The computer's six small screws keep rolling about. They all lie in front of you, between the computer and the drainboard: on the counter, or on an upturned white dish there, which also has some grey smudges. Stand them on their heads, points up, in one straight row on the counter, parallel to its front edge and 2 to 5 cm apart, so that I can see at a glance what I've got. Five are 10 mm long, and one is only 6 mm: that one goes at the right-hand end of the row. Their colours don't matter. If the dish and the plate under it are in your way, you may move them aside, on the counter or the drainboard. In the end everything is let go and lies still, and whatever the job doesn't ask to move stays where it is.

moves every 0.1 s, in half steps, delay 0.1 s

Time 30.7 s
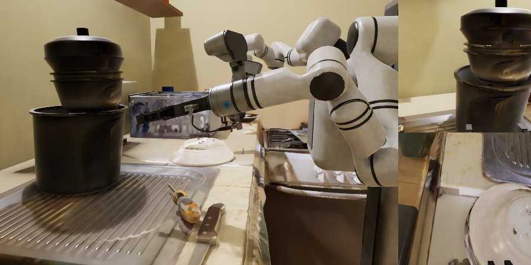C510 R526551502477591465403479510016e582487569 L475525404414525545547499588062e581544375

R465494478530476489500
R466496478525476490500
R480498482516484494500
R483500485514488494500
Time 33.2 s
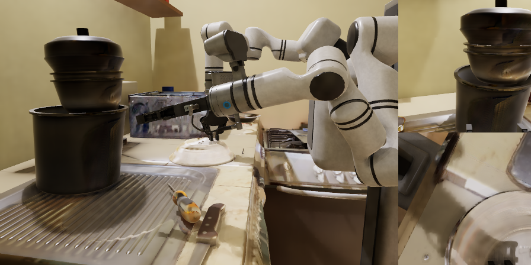C510 R514556491500600500404500473016e552480528 L475525404414525545547499588062e581544375

R500506500
hold
R500504500500502500489
R500504500500502500489
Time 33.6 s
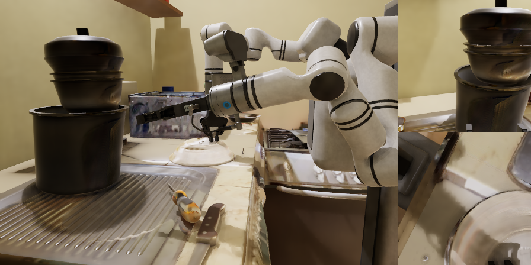C510 R514557491500600500404500473013e552480528 L475525404414525545547499588062e581544375

R500502500500500500495
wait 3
R500492500500500500506
R500486500
R497468520500516500500
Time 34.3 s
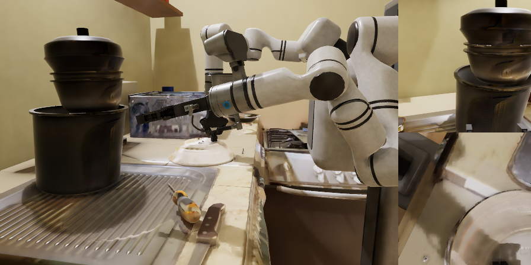C510 R514557491500600500404500473005e552480529 L475525404414525545547499588062e581544375

R495454542500532500500
R494468531500522500500
R497488510500506500500
hold
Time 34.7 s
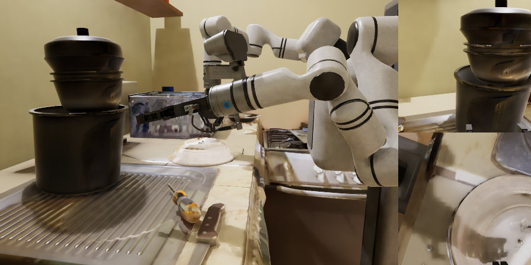C510 R513551496500600500401500487005e553477532 L475525404414525545547499588062e581544375

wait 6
R512498508490510508500
R523496515481518516500
R529496529476520518500
R531496529476522518500
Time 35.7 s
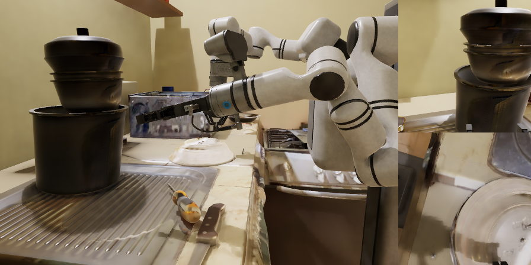C510 R517550497492599491400492496005e558478543 L475525404414525545547499588062e581544375

R532498534476522518500
R535500532474522518500
R536504535475522516500
R538506535475522514500
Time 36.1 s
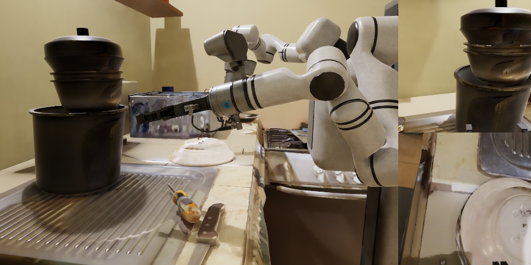C510 R523549501477594475403480513005e575482563 L475525404414525545547499588062e581544375

R537508533474522514500
R537512533474522514500
R537516533474522514500
R535518530472522513500e641558516
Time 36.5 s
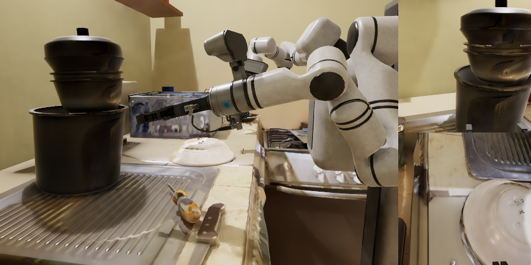C510 R530550506462584461409474532005e599489575 L475525404414525545547499588062e581544375

R534520528472522511500e640568497
R533522524470522511500
R528522518468522512500
R525524515466522511500
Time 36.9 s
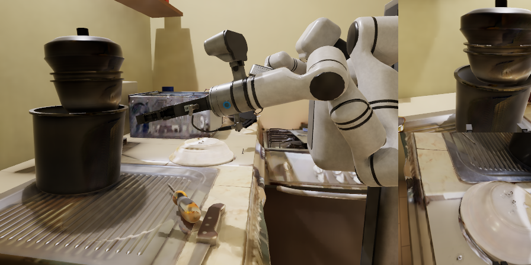C510 R536553511448571452417472548005e627501574 L475525404414525545547499588062e581544375

R519522514466522511500
R515522514466522511500
R511522511466520511500
R510522509464520511500
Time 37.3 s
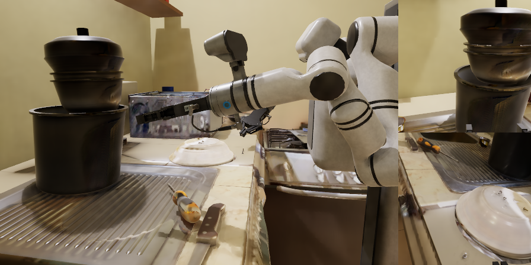C510 R540557513436554445426477563005e647515560 L475525404414525545547499588062e581544375

R509522506463518513500
R505524505463518513500
R501522502463516513500
R501520502465514513500
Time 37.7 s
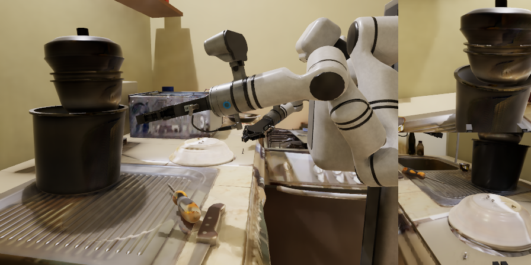C510 R542562514426533442435486575005e653527544 L475525404414525545547499588062e581544375

R500512500477508508500
R498510499479506507500
R498510499479506509500
R498510499477506508500
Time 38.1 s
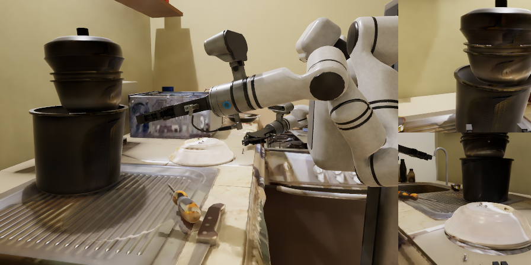C510 R542565514421518442440495580005e651533536 L475525404414525545547499588062e581544375

R498504499486504505500
R498506499
R500508500
R500510500
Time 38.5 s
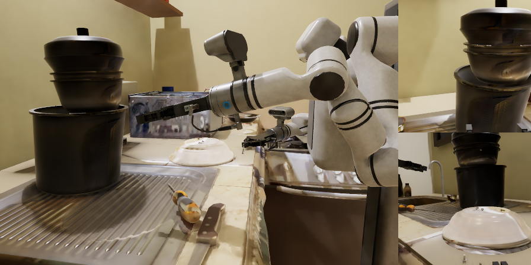C510 R542566514419511443442501582005e649536534 L475525404414525545547499588062e581544375

R500508500
R500506500
R500504500
hold
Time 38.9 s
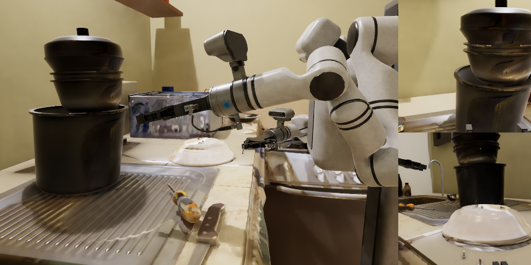C510 R542568515419511443442501582005e649537533 L475525404414525545547499588062e581544375

hold
hold
R501502498501500502514
R501502498502500501511
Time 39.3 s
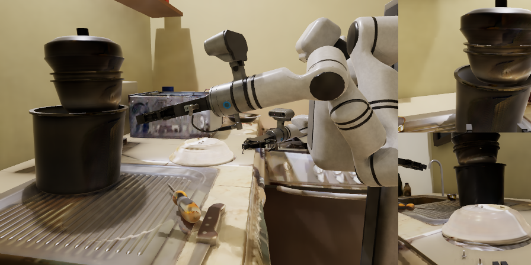C510 R542568514419511443442500582007e648537533 L475525404414525545547499588062e581544375

R500500500500500500507
hold
hold
hold
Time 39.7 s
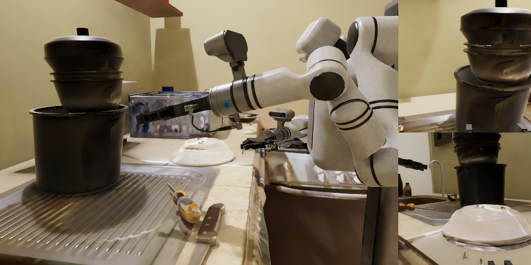C510 R542568514419510443442500582016e648537533 L475525404414525545547499588062e581544375

R501492502
R503482503
R501478502498498483500
R501478502499494466500
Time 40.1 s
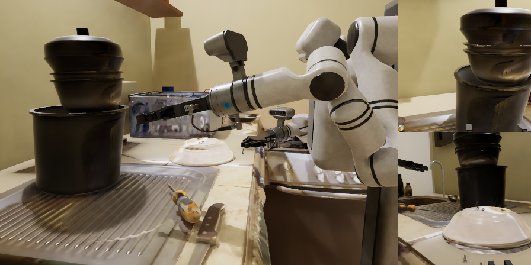C510 R542565514419512442442502582016e650535535 L475525404414525545547499588062e581544375

R502480501504492464500
R501480498506494462500
R497478495506494462500
R495476495506494464500
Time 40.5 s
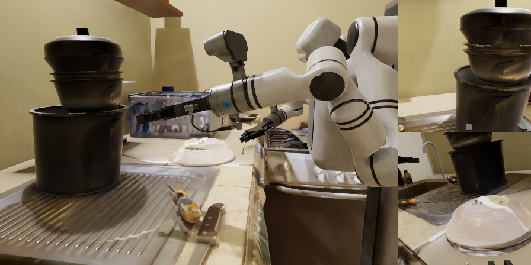C510 R542561514427533440443521580016e652524548 L475525404414525545547499588062e581544375

R491478494508494465500
R488478492508494463500
R482478491510496463500
R478478490513498466500
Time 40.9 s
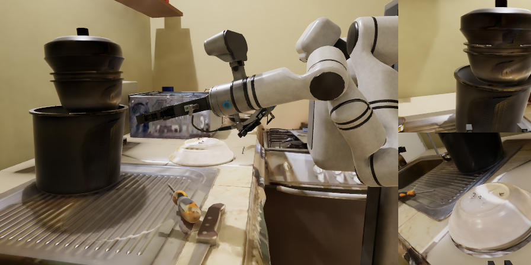C510 R539556513440552439451536579016e642507566 L475525404414525545547499588062e581544375

R475480487515498467500
R469480485515500467500
R461480485519502468500
R455480484521502468500
